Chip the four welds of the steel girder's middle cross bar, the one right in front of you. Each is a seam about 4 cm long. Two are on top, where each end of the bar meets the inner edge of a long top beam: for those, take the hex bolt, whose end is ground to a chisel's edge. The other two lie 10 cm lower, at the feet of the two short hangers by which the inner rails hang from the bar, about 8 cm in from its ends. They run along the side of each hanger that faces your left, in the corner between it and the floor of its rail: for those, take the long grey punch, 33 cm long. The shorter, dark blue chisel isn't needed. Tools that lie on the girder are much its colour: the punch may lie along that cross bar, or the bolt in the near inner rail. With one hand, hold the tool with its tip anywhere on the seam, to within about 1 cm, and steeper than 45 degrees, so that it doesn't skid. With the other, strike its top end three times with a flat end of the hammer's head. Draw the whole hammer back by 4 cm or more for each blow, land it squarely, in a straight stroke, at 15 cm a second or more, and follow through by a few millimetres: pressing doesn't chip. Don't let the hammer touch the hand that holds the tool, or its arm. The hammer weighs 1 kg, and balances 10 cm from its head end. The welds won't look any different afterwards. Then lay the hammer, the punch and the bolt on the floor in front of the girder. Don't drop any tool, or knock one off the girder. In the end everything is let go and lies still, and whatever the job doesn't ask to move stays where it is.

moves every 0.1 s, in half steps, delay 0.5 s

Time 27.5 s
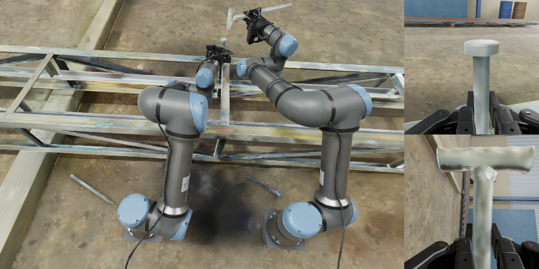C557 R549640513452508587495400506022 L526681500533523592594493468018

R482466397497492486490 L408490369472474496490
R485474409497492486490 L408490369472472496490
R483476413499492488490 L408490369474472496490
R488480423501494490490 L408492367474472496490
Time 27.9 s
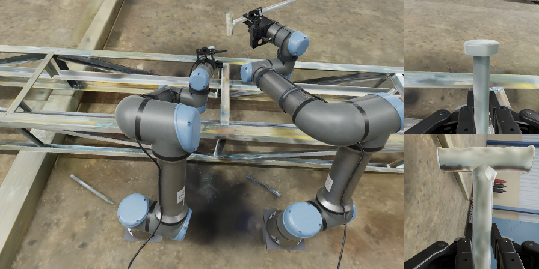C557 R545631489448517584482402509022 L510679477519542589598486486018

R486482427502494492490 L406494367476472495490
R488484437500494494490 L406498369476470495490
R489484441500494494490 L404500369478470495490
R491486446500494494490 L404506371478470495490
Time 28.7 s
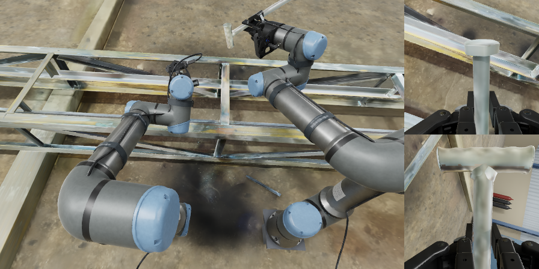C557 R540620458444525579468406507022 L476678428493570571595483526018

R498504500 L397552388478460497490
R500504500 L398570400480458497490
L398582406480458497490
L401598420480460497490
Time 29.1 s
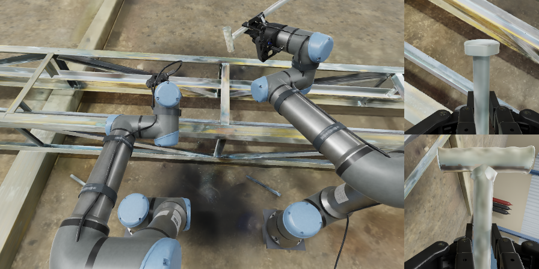C557 R539618450442526577465406506022 L458680405482580557586485548018

L402606426480462497490
L408618439482466495490
L411622447484468493490
L417632459485472489490
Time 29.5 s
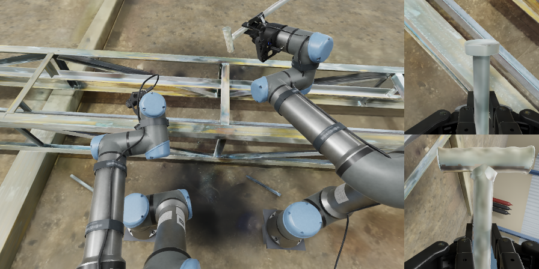C557 R539618450442526577465407506022 L439691385472588539571492570018

L420636463487476489490
L426638470489482485490
L430638474491484482490
L437634480491488480490
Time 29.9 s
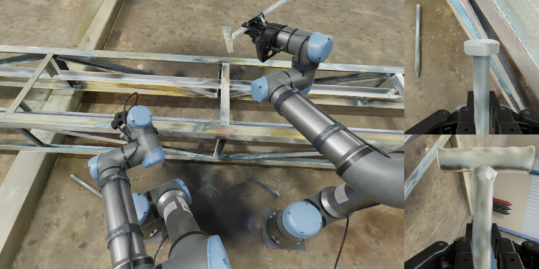C557 R539618450442526577465407506022 L421711372467592520552500585018

L441634481493490480490
L445630485493492480490
L449630487495494480490
L453630489495496480490
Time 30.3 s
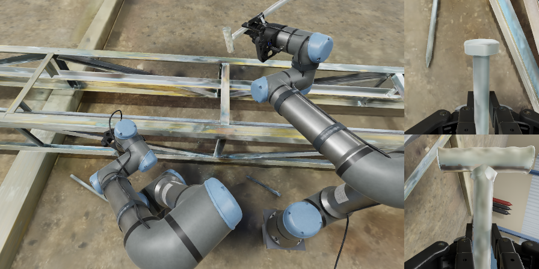C557 R539618450442527577465407506022 L407736365472596508539503592018

L453632491497496478490
L458628494497496480490
L462624496499498482490
L474604497499500488490
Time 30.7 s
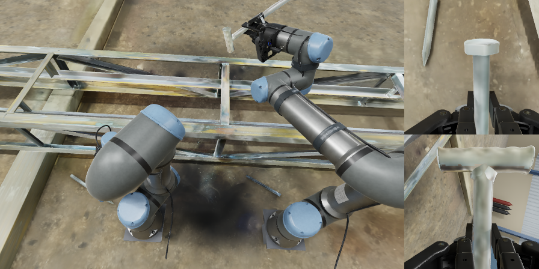C557 R539618450442527577465407506022 L396761362484599502533503594018

L482588497499500490490
L492554498
L496534500
L498514500
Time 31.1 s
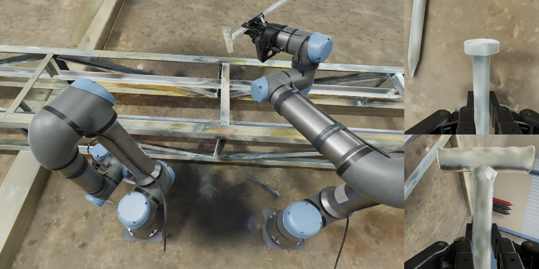C557 R539618450442527577465407506022 L387785361497600500531501595018

L498510500
L498504500500500500530
L498504502500500500530
L500502502500500500530
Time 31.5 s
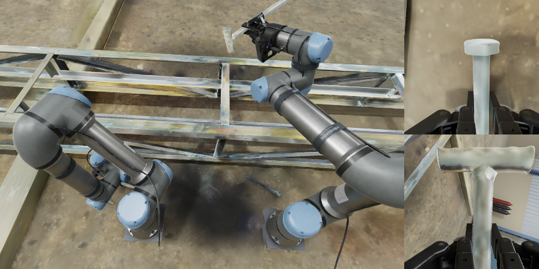C557 R539618450442527577465407506022 L384799360503600499531500595018

L500502500500500500521
L500500500500500500508
hold
hold
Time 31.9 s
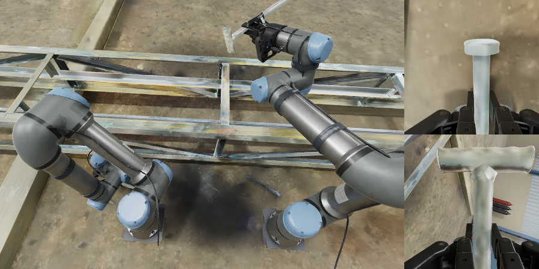C557 R539618450442527577465407506022 L384801360503600499531500595023

hold
hold
L498486500
L498472500
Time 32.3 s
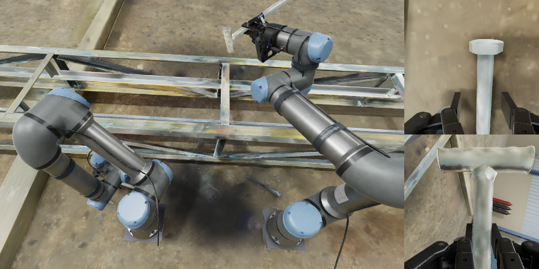C557 R539618450442527577465407506022 L384801360502600499531500595048

L478446499500502500500
L458430496498504498500
L411428491496510496500
L383438487494514492500
L365446484491516486500
L367444484491516482500
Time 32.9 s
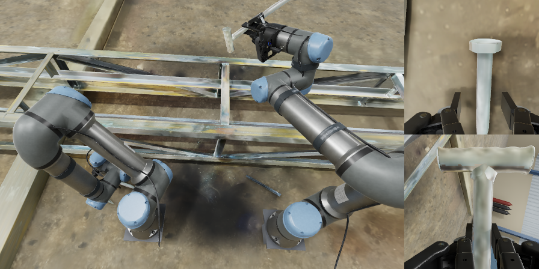C557 R539618450442527577465407506022 L384798360503600499531500595048

L377448485491516482500
L385452485493514482500
L407462487495512484500
L423470488495508484500
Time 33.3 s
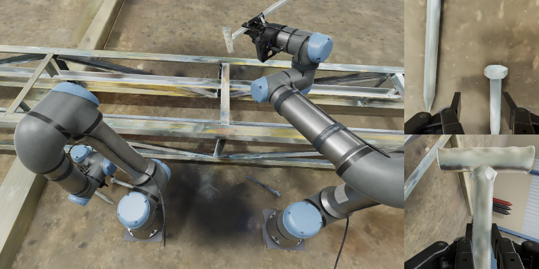C557 R539618450442527577465407506022 L368786358507600496537501593048

L459496492497506490500
L480514495
L500518498
L500506500
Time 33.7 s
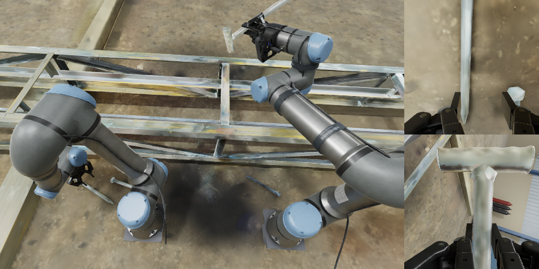C557 R539618450442527577465407506022 L346777356518598489546501589048

hold
hold
hold
hold
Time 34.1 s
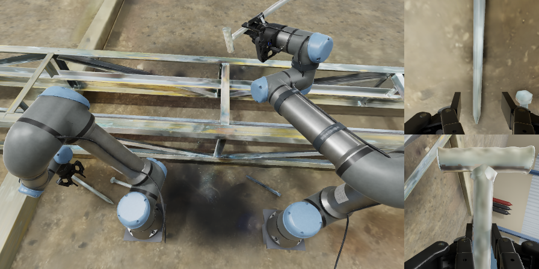C557 R539618450442527577465407506022 L339776354523597487549500587048

L500510498
L502520498
L504550498
L506572496
L508592496
L510594495
L508582496
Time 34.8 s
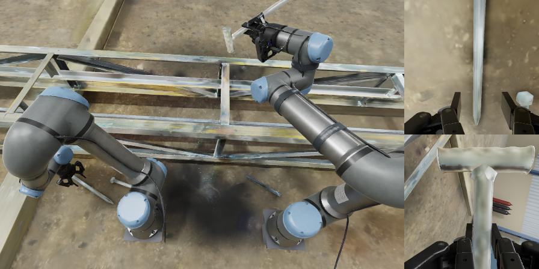C557 R539618450442527577465407506022 L339777354523597487549500587048

L508568496
L504544498
L502530498
L500512500
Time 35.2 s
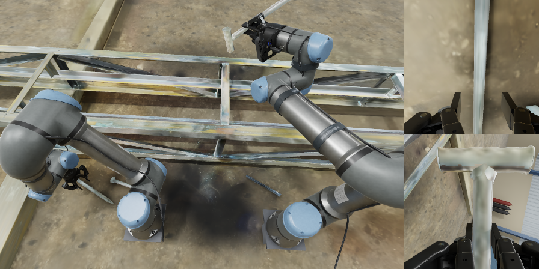C557 R539618450442527577465407506022 L339790354522597487549500587048

L500506500
hold
hold
L500504500
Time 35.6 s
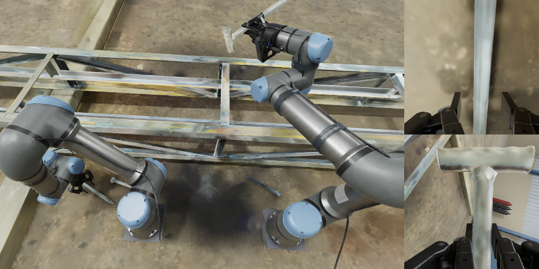C557 R539618450442527577465407506022 L341801353523597487549500587048

L500506500
L500504500
hold
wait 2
L500500500500500500460
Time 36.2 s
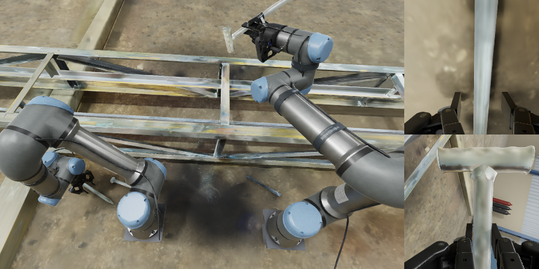C557 R539618450442527577465407506022 L341803353523597487549500587048

L500500500500500500460
L500500500500500500460
L500498500500500500469
L500498498500500500482
L500498498500500500482
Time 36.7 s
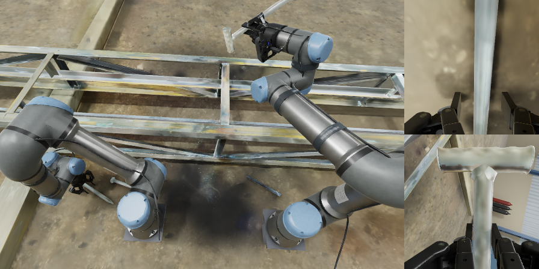C557 R539618450442527577465407506022 L341803353523597487549500587048

L500496500500500500482
L500496500
L502482500
L502468500
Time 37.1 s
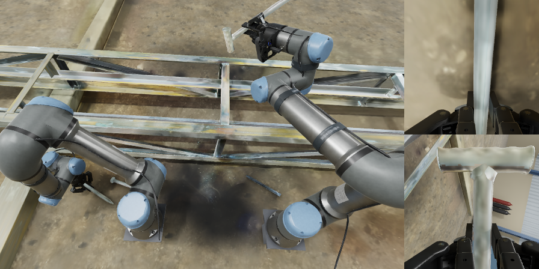C557 R539618450442527577465407506022 L341803353523597487549500587019

L518432505500498504490
L533406510500494506490
L559380517503490512490
L573372520505488514490
L587370523507488516490
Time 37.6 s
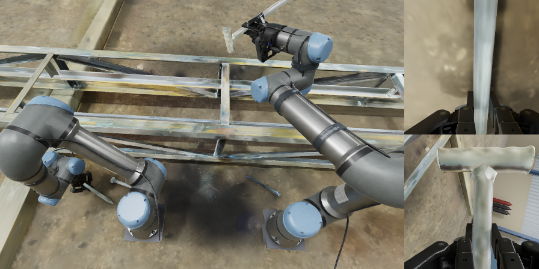C557 R539618450442527577465407506022 L341801353523596487549500587019

L590372525509490516490
L592376527511490515490
L594376527511492517490
L594378527513494517490
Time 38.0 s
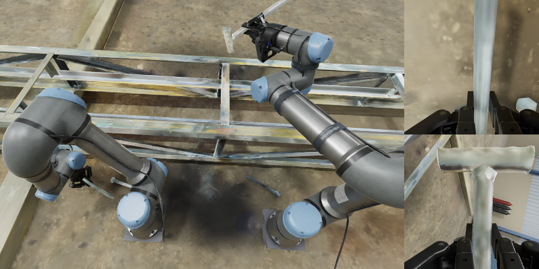C557 R539618450442527577465407506022 L348784355519598489546501589019

L594378527513496517490
L592378527515496515490
L592376527517498515490
L594378529519500515490
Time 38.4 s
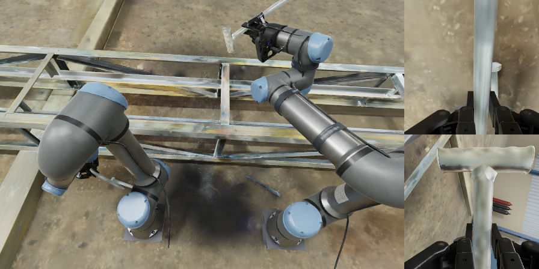C557 R539618450442527577465407506022 L365760359509599495539501592019

L596378531521502515490
L598378534521504513490
L596374537523506513490
L598376540527510512490
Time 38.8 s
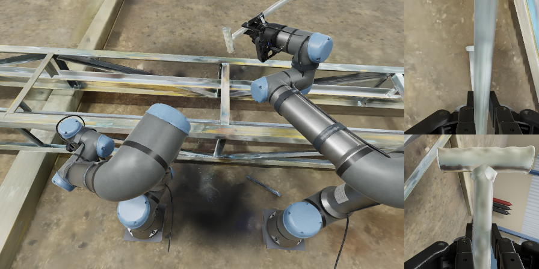C557 R539618450442527577465407506022 L382737364499600504537497593019

L598378540529512512490
L603382544531514510490
L605384548533516508490
L607390552535520508490
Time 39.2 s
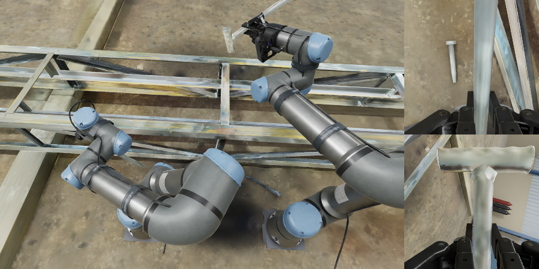C557 R539618450442527577465407506022 L400715370490598517539488591019

L607392556537522508490
L610402560539524508490
L610408564541526508490
L612422566541530508490
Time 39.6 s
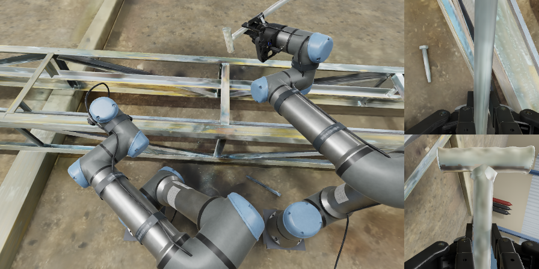C557 R539618450442527577465407506022 L418693377485592535547475585019

L612434568539530510490
L610450568537530512490
L610460570537530516490
L606478568535530518490
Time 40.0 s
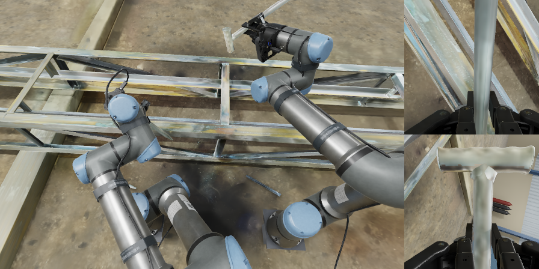C557 R539618450442527577465407506022 L438674388487581558560460569019

L608488568535530518490
L604506564531528520490
L602516562531526520490
R488504497 L597538557527524520490
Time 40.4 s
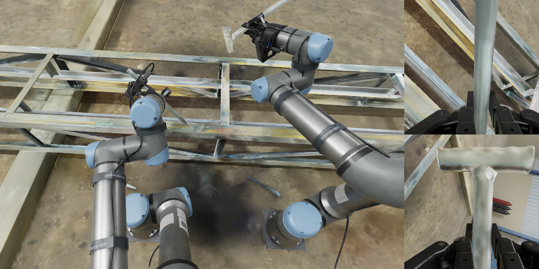C557 R539618450442527577465407506022 L459662400495563578574450545019

R476508495500498500490 L595552551525522519490
R441516485502494500490 L587574541521518515490
R419522479502492502490 L582584533519514513490
R388532470502490502490 L565590522513510509490
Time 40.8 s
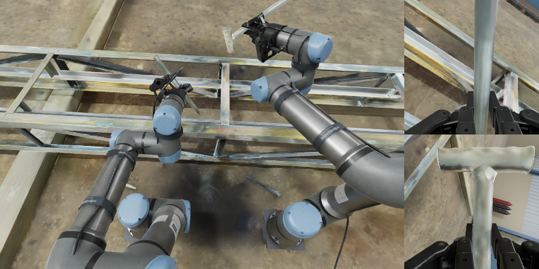C557 R539618450442527577465407506022 L478660413504544590586453519019

R380536471500492502490 L557588513506506508490
R378534471500492500490 L538574506
R386532472498492500490 L530564502502502502490
R417534479498494500490 L516538501
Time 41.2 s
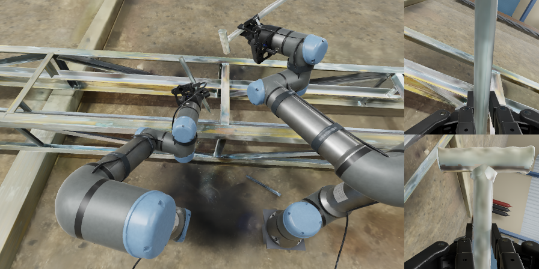C557 R532620448441526576465407505022 L495670421512530595592461500019

R441540483 L512526499
R478536493 L506510500
R492528494 L502506500
R504514500 L500498502
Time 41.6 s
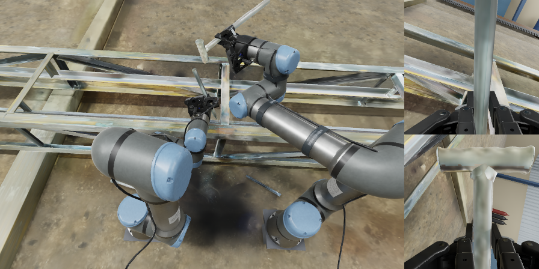C557 R511626443436526573465406502022 L505685424515526595594465495019

R502506498
hold
hold
hold
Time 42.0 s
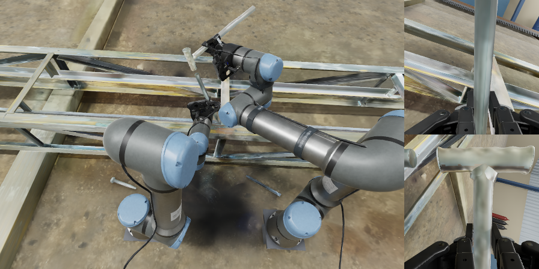C557 R501632440435526571465406503022 L506690424515526595594466494019

hold
L506502498
L512506493
L512512493
L508514498
L506516500
L506516500
L504512500
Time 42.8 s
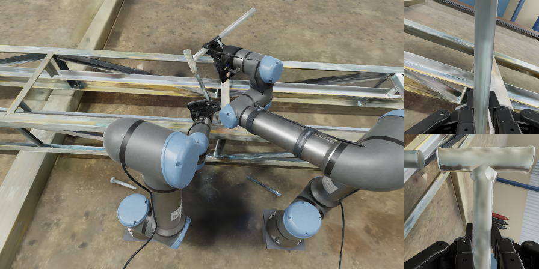C557 R501634440435526571465406503022 L507690424515526595594465494019

L502508500
L502508500
L502506498
L502506498
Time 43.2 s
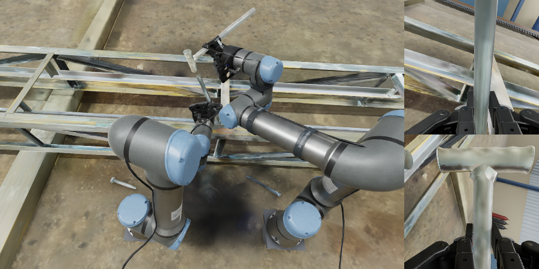C557 R501634440435526571465406503022 L509692423515525596594465494019

L502508498
L502506500
L502506498
R494472496 L502506498
R488442493 L502506498
R484432495 L502508498
R486448499 L502506498
R520556501 L502506498
R554650499 L502506498
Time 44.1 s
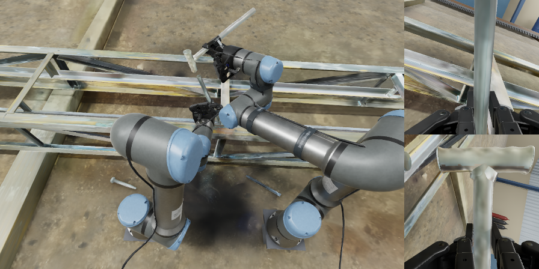C557 R501633440435526571465406503022 L509692423515525596594465494019

R534596500 L500506500
R486464503 L500506500
R500500500500500500476 L502506500
R500500500500500500477 L502506498
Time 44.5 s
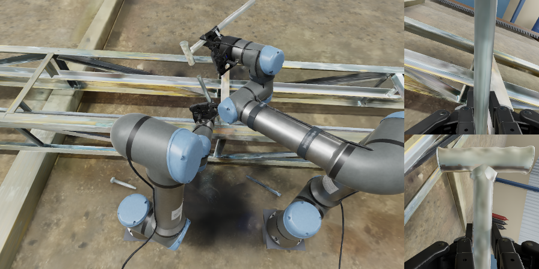C557 R499624439435526571466406502022 L509692423515525596594465494019

R514552501496500496477 L502506498
R490484503500500498476 L502506498
L502506498
L502506498
